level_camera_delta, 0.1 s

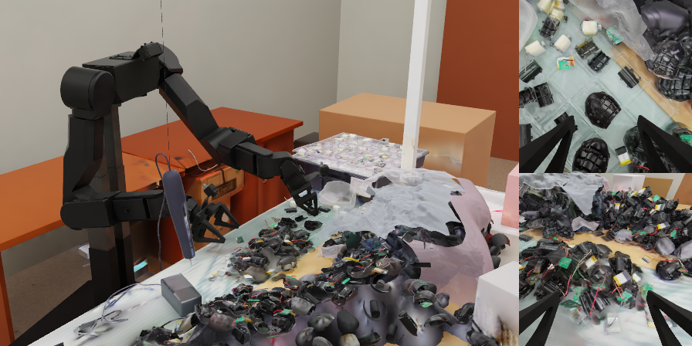R -86 719 1496, 88 35 -33, -34 -3 -94, 99. L 160 732 1692, 49 87 6, 14 -2 -99, 73. Camera 804, 0 34 94, 100 0 0

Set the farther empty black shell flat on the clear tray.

R500500500 L504511505502498500501
